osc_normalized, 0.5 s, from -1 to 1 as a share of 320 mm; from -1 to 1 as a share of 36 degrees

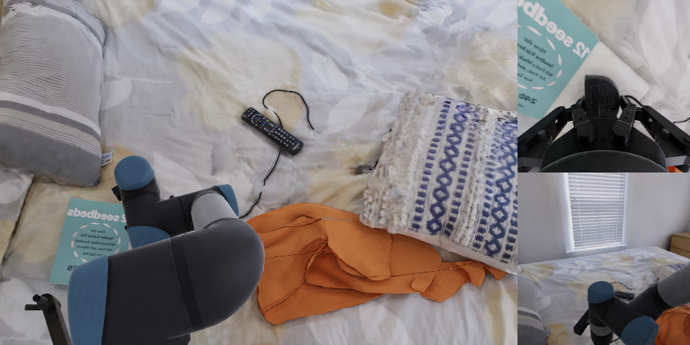R 451 343 71, 0 0 -100, 71 -70 0, 62. Camera -15 35 1208, 50 6 -86, 12 -99 0

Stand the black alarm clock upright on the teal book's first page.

[-0.001, -0.002, -0.019, 0.003, -0.005, 0.000, -0.99]
